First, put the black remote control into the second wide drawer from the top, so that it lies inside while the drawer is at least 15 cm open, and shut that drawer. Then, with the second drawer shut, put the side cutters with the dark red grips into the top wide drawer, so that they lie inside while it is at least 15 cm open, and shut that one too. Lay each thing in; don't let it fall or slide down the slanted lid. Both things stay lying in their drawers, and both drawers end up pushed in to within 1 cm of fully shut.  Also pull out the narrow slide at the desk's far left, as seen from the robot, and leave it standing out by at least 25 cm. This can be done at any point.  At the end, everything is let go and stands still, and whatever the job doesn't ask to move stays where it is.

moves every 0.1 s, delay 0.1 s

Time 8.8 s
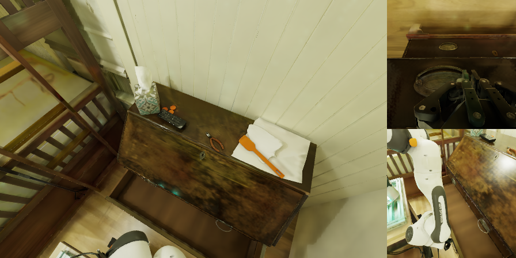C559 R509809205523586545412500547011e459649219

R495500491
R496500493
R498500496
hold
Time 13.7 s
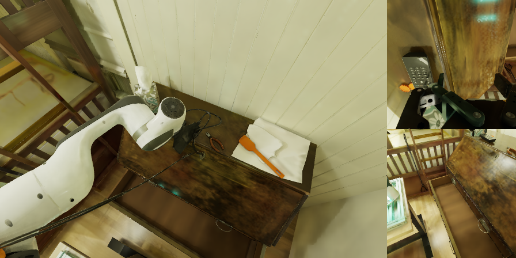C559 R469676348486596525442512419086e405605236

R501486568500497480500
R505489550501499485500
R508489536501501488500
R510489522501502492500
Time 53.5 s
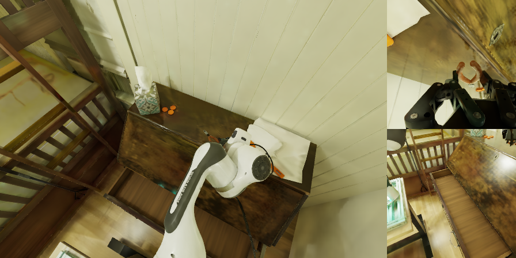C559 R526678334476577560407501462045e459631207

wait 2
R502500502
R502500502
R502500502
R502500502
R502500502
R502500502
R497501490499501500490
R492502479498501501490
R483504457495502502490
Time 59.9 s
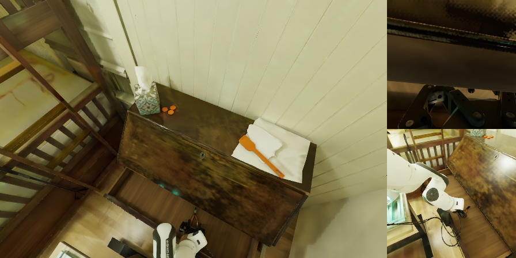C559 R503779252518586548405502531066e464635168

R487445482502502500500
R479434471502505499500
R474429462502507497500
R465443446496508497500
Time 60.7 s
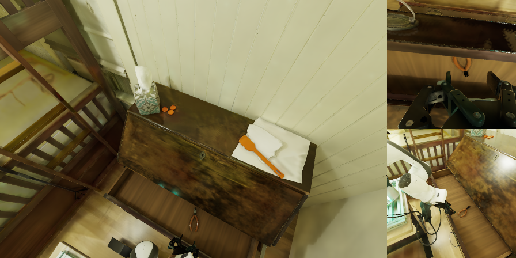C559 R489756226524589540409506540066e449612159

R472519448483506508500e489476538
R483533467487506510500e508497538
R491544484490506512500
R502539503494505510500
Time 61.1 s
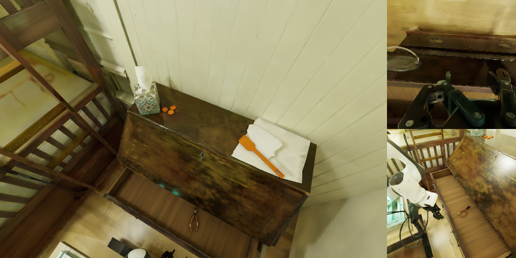C559 R482764215518594528410505543066e448608165

R510534515497504508500
R513524522499503505500
R512517523500502504500
R511512521500502503500
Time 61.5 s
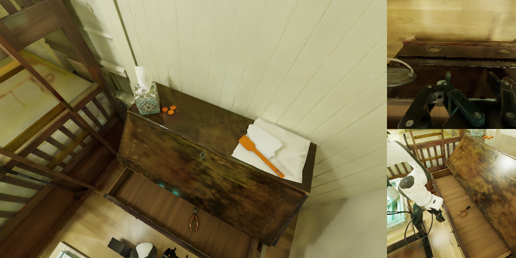C559 R485770220514596525411502545066e452611173

R510509519500502503500
R510508519501502502500
R510507521
R514507531505501500500
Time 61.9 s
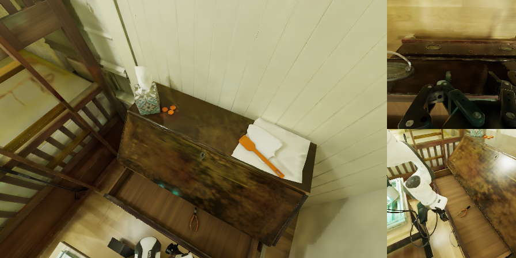C559 R487770223514596525411501546066e453613176

R520507542509501498500
R527506556513501496500
R532505566516501494500
R536505572518501492500
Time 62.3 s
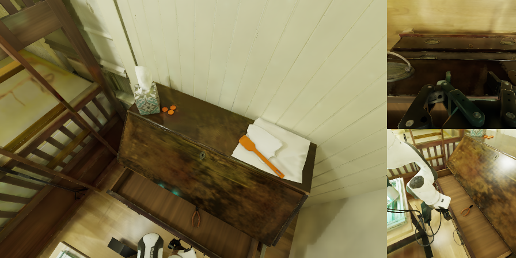C559 R492771231516594531411501546066e456617175

R537505574519501491500
R536504573519501491500
R535504570519501492500
R532503565518501493500
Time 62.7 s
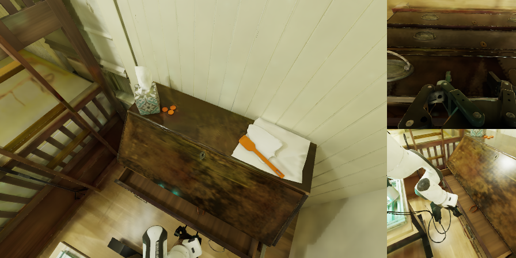C559 R501771250524586545411501545066e462629172

R530503559516501494500e518552495
R526502551513502495500e514545500
R523502545511502496500
R519502538508502497500
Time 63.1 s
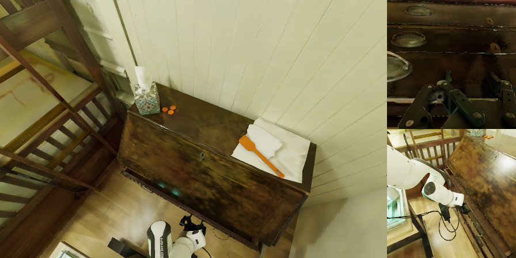C559 R507771261528579554411500545066e466638171

R517502534506502498500
R515502530504501498500
R514502528503501498500
R512502523
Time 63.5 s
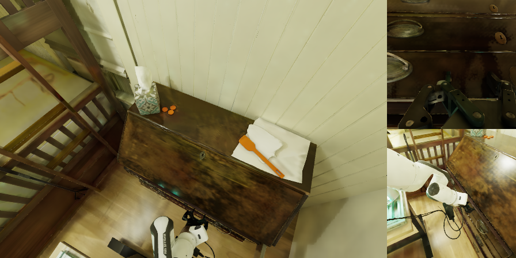C559 R510771266529578556411500545066e467642172

R509502518
R507502514
R505502511
R505502510
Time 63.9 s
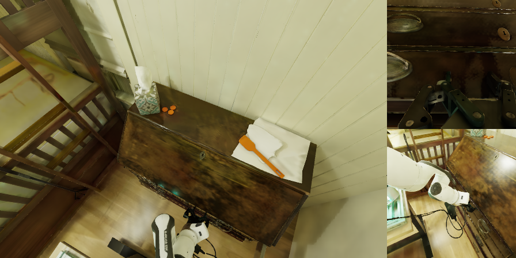C559 R511771268529577557411500545066e467643173

R505502510
R505502510
R503502508
R502502505
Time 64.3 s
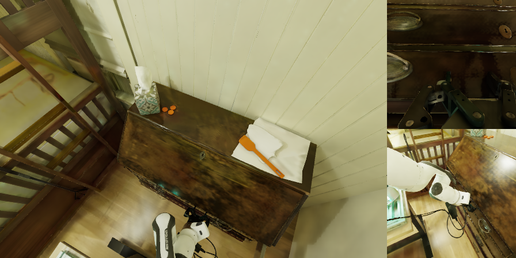C559 R512772270529577557411500546066e468644174

R501501503
R501500503
R502499503
R502499503
R502499503
R502499503
R502499503
R502499503
R502499503
R502499503
R493493498494499502511
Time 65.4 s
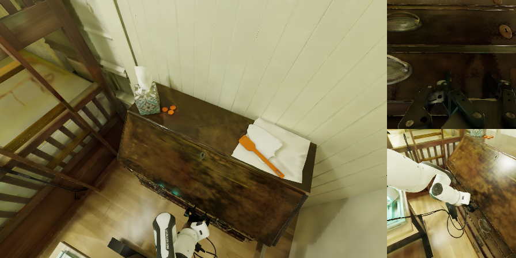C559 R512772270529577557411499546067e467643176

R484488492487497504511
R468477486478494507508
R454467476471491510500
R445457473469492511500
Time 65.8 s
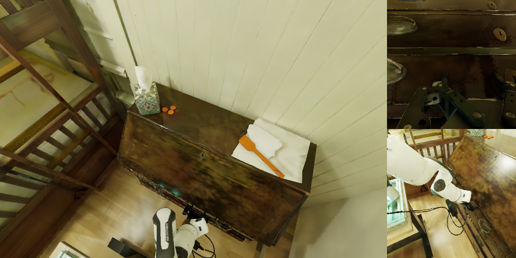C559 R506772272523584549410499544077e462634187

R442449469469495512500
R440447474473499513500
R438447480477502513500
R433449490479504514500
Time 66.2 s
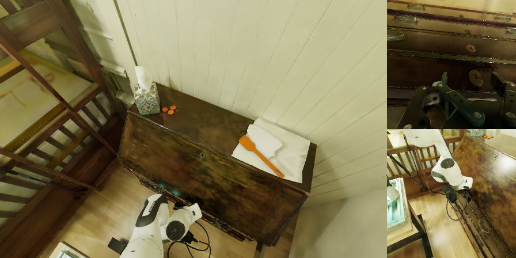C559 R490762273509596527407499537077e443611210

R428454495480506515500
R425458500478507514500
R424461502477507512500
R423468504476507507500
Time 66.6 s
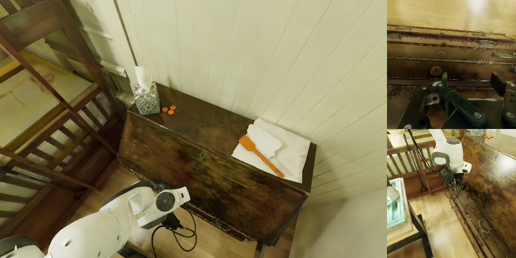C559 R465749283496600506409494540077e418598221

R424473508477508504500
R425483511485508499500
R426491513492508496500
R427502513501508494500
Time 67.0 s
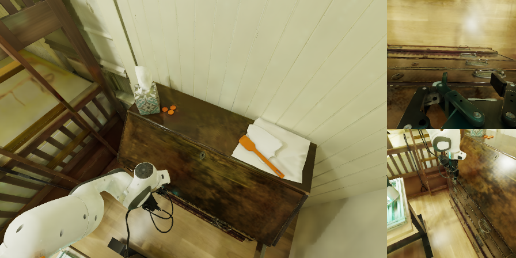C559 R442745293495600495411498545077e407596224

R428509512507508494500
R429517512513507493500
R430523512515507493500
R433527513517506493500
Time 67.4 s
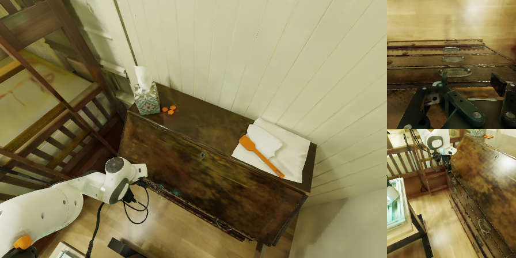C559 R413749306502599510413497549077e395598230

R435529514518505493500
R443529514517504492500
R449528515517503491500
R458529519517501489500
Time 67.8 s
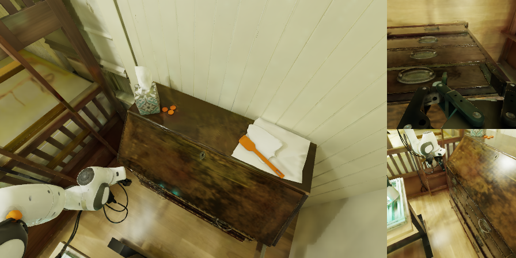C559 R390756314509595529413493549077e377605236

R466531523518501487500
R481537530517500485500
R493543537516500483500
R508542538513500485500
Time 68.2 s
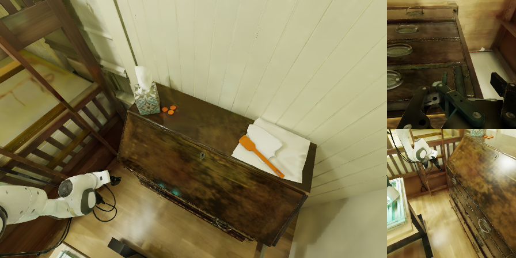C559 R376766322518587545411495545077e354621241

R518538537510501488500
R527530533507502492500
R533522529504503495500
R534514524502504497500
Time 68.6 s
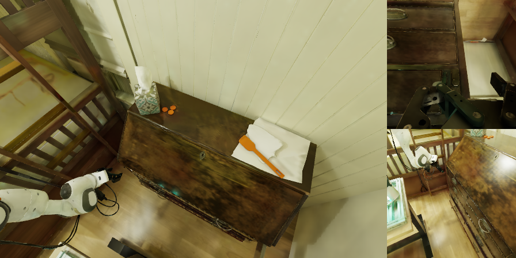C559 R376776331524583551410499543077e344636244

R532509520501504498500
R528504512500504499500
R525502505499504499500
R522500500499503499500
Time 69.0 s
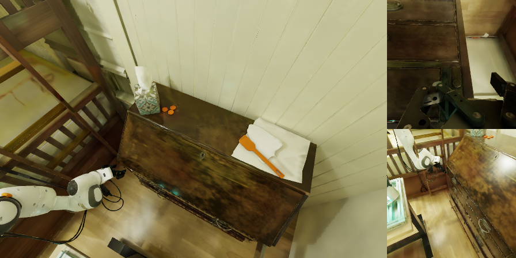C559 R378778335524581553410498544077e344641246

R521500497498503499500
R521499496498503499500
R522499495498503499500
R520499495498503499500
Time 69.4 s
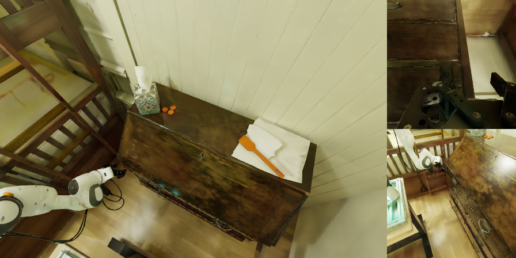C559 R381778336525581552411498545077e345642247

R515499495498502499500
R507499495
R501499495
R498498496
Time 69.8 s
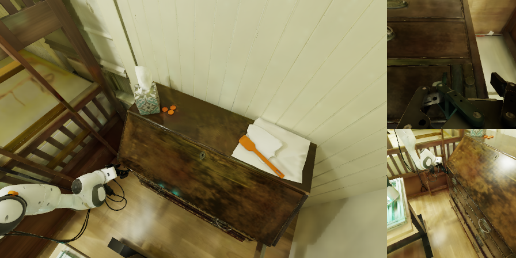C559 R384778335527581552412499547077e347642247

R497498497
R497498498
R497497498
R498497498
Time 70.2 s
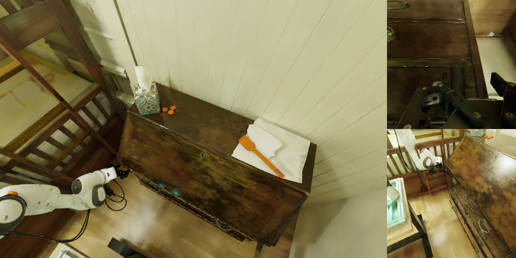C559 R383778335526582551411500546077e346641247

R500497499
R501498499
hold
hold
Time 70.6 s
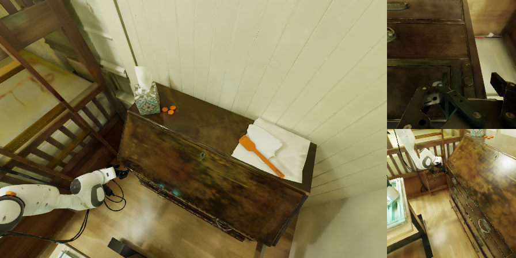C559 R383778334526582551411500546077e346640247

hold
hold
hold
R501499503500500500460
R501498505500500500460
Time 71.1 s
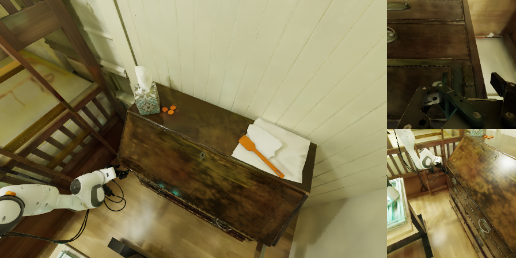C559 R384777334527582550411500546069e346640247

R501498505500500500460
R500498505500500500460
R499499505500500500460
R499500504501500500460
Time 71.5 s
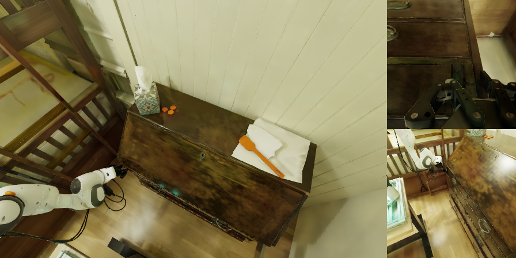C559 R384777335527582550411500547033e346640247

R499500504501500500467
R499501504501500500477
R501501502500500500483
R501501502500500500482
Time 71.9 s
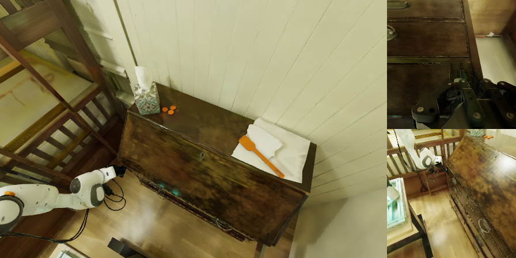C559 R383777335527582550411500546018e346640247

R497501495500500500482
R493501487
R487501475498500501490
R481501464497500502490
R474501449494499504490
R468501438492499505490
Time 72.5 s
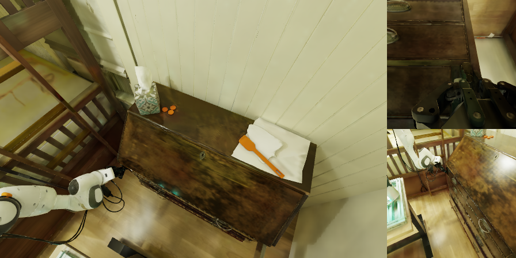C559 R381777331527583549412501547018e344638245

R464501429490499506490e492467480
R461501424489499506490
R459501421488499506490
R459501420488499507490
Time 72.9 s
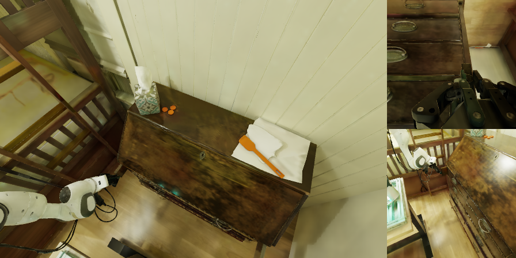C559 R373777315524587544412501547018e342631240

R458501420487500508490
R458501420487500508490
R459501421489500506490
R459502421492500505490
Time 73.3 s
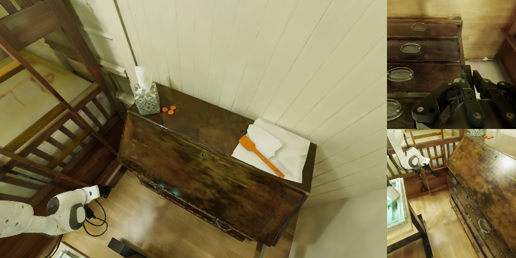C559 R364776297519591536411500546018e339625234

R461502426496501503490
R463502430
R468502441500501501490
R473502450501500501490
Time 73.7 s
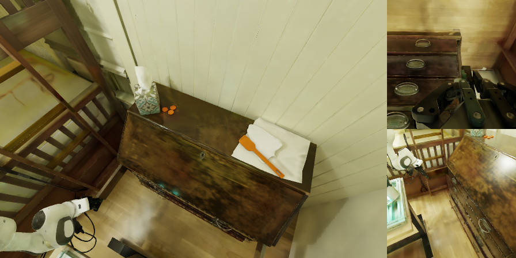C559 R354776278519592533411501546018e333621224

R480502463
R485502473502500501490
R490502483
R493502489
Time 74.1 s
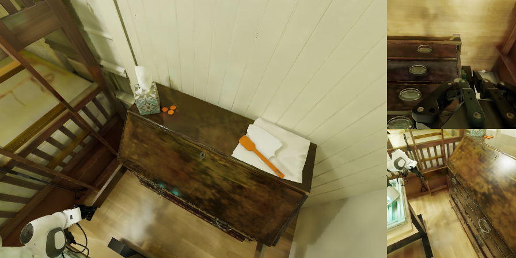C559 R350776272519592534411502546018e329621219

R495502493
R496502494
R496502495
R497502496
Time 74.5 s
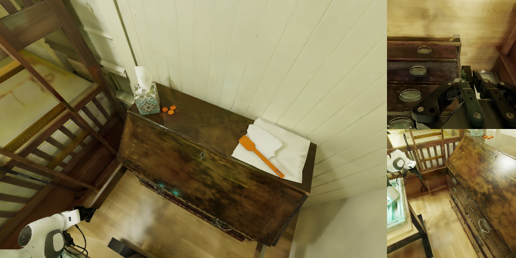C559 R350776270519592534411501546018e328621218

R498502498
R499502500
R499502501
R499502501
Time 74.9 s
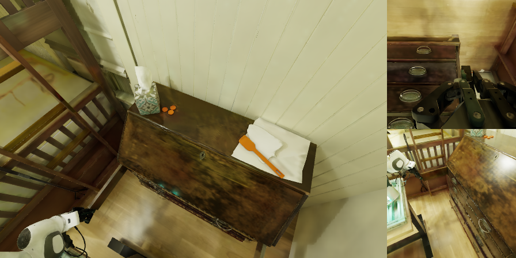C559 R349776270518592535411500546018e328621217

R499502501
R499502501
R499502501
R499502501
R499502501
R499502501
R499502501
R499501501499500500527
R499501501499500500527
R498490500499500500527
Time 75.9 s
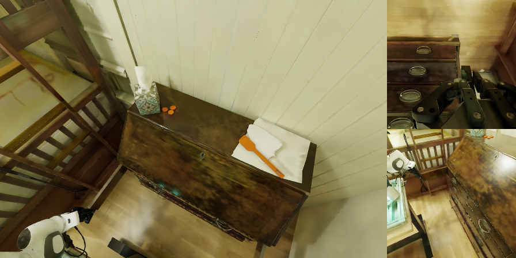C559 R349777269518592535411500546032e327621217

R499478499500500500519
R499462496500500500509
R499447492
R499440487
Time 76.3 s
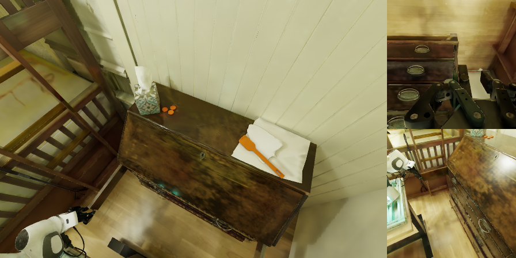C559 R348773270518591537411499545046e327618212

R498438483497501500500
R499449481496500501500
R502461482495500501500
R505475485495500501500
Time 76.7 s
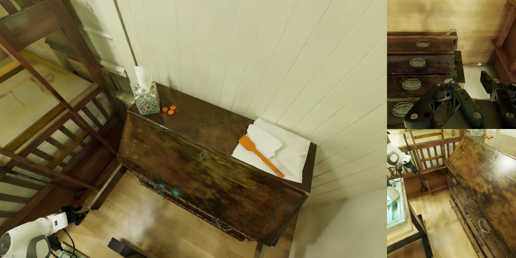C559 R345760268519590538411499546046e329609200

R509483490496500501500
R509488494496500501500
R509490495496500501500
R507491496497500501500
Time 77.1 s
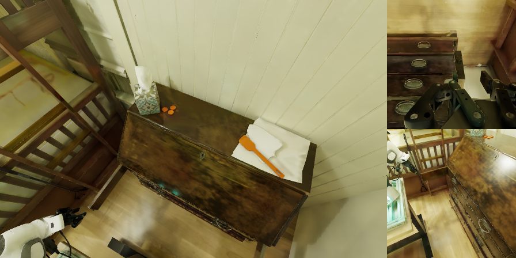C559 R346758267519591537412499547046e331605196

R506491496497500501500
R504491496497499501500
R500492497497498501500
R498494498
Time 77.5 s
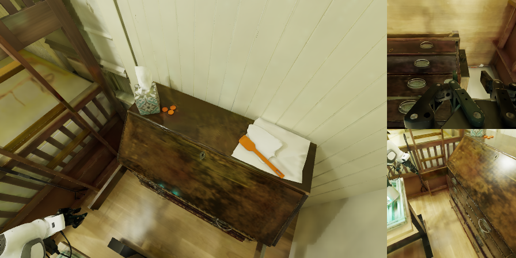C559 R348756266519592535412500547046e333604196

R497497499
hold
hold
R501503501
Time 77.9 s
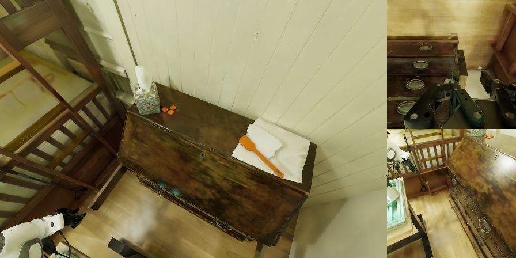C559 R347755265517592534411500546046e335602196

R501503502
R501503502
R501503502
R501503502
R501503502
R501502502
R500502502
R498501502
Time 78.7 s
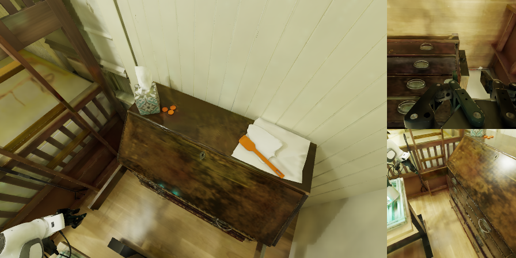C559 R347755265518592534411501546046e335602196

R497500502
R498500502
R498500501
R499500501
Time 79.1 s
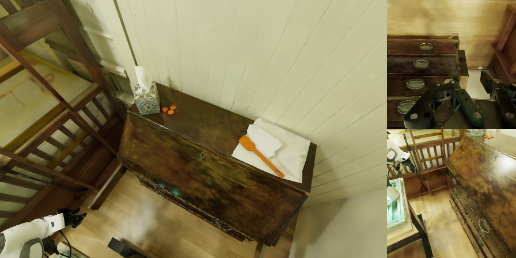C559 R347756265518592534411501545046e334602196

hold
hold
hold
hold
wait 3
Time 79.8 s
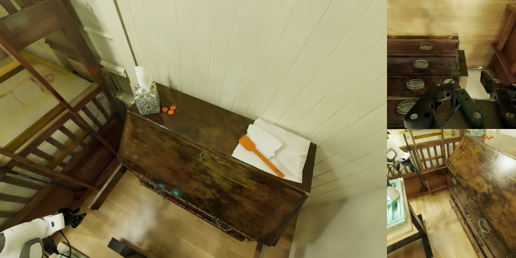C559 R347756266518592534411500546046e334603196

hold
hold
hold
hold
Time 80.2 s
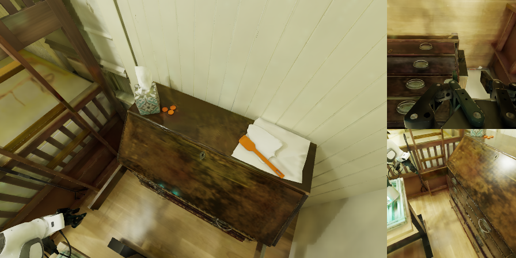C559 R347756266518592535411500546046e334603196

hold
hold
hold
hold
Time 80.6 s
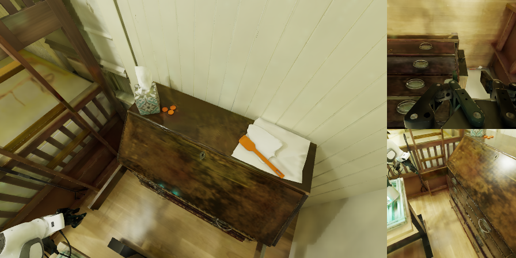C559 R347756266518592535411500546046e334603196

done
